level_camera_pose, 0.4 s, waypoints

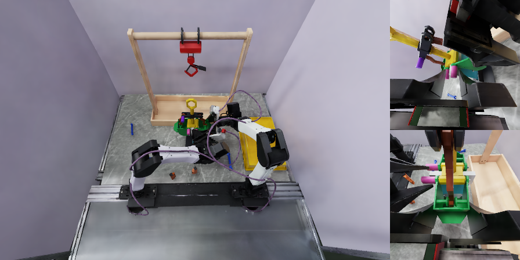R 61 807 519, -96 27 5, 5 0 100, 70. L 12 770 460, -19 13 97, 59 81 1, 37. Camera 968, 0 85 53, 100 0 0
R515702380404527505505500600070 L503693365481513597559581501037

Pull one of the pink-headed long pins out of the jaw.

R515702380404527505505500600029 L504693365483515597560580498036
